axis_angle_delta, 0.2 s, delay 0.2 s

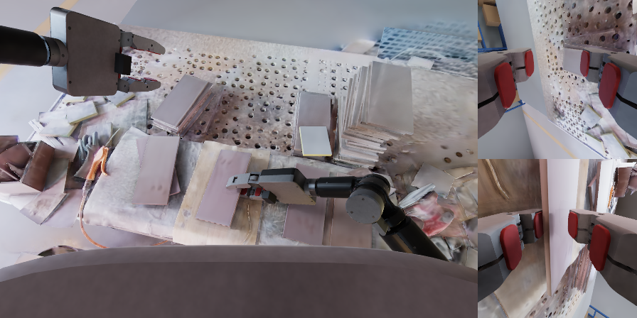R 357 20 34, 24 75 -61, 19 58 79, 40. L 608 236 320, 67 -32 -67, -60 29 -74, 75. Base. Camera 79 -3 759, 47 1 -88, 0 -100 -1

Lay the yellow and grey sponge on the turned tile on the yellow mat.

right position: -0.9 -3.1 0.0; rotation: 0.91 -0.38 0.15 0.5; gripper: 4.5
left position: 0.0 0.0 0.0; gripper: 7.6
base: 0.0 0.0 0.0
